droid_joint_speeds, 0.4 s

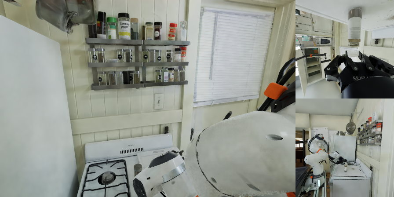R joints -57 -42 95 -154 -37 119 134, 372 -39 203, 19 -97 -18, 98 19 1, 43. Camera -3 498 638, 77 -60 -23, -62 -79 0

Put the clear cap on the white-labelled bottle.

[-0.07, 0.00, 0.08, 0.01, 0.00, 0.01, 0.05, 0.96]
